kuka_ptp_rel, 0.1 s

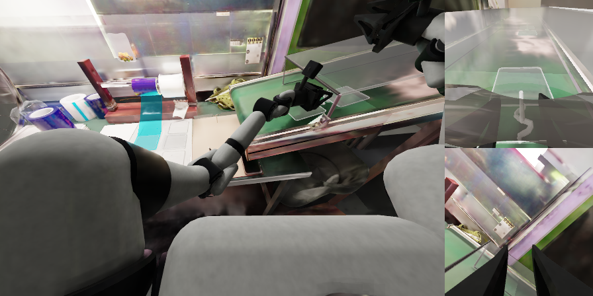R joints -6 46 42 -133 27 19 -41, 552 -300 521, 87 47 14, 24 -67 70, 28. L joints -23 -17 -35 -86 11 21 -32, 559 -309 313, 24 -97 4, -97 -24 2, 44. Torso joints 549. Base. Camera 64 58 547, 69 1 -72, 0 -100 -1

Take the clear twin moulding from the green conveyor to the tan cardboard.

R: GRIP(27.8)
L: GRIP(41.4)
